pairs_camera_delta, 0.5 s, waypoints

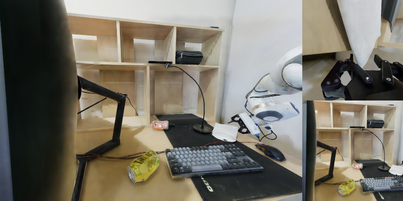R 636 210 803, -30 51 81, -24 -86 45, 65. Camera 340, 0 -99 -16

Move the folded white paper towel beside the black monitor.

position x=+0 y=-7 z=-1 rotation rx=+0.1 ry=-0.1 rz=+0.2 grip=-34
